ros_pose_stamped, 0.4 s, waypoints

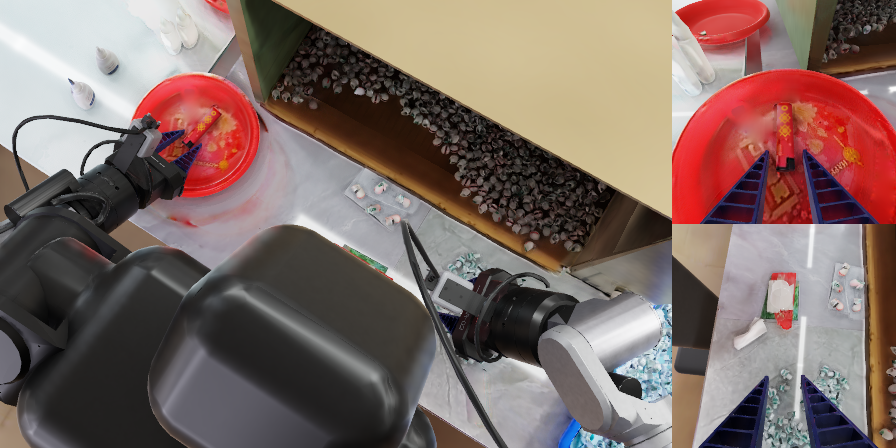R 237 -133 112, -7 53 -85, 99 13 0, 34. L 252 339 15, 86 -11 -50, -12 -99 0, 35. Camera 87 -45 1139, 15 10 -98, 54 -84 0
right_pose: {position: {x: 0.2371, y: -0.1328, z: 0.1120}, orientation: {x: -0.632, y: -0.723, z: -0.183, w: 0.208}}
right_gripper: {position: 0.0336}
left_pose: {position: {x: 0.2524, y: 0.3389, z: 0.0151}, orientation: {x: 0.865, y: -0.052, z: 0.498, w: 0.033}}
left_gripper: {position: 0.0353}

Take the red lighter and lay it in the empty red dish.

right_pose: {position: {x: 0.2371, y: -0.1330, z: 0.1119}, orientation: {x: -0.633, y: -0.723, z: -0.183, w: 0.208}}
right_gripper: {position: 0.0341}
left_pose: {position: {x: 0.2343, y: 0.3408, z: 0.0423}, orientation: {x: 0.865, y: -0.052, z: 0.497, w: 0.033}}
left_gripper: {position: 0.0363}
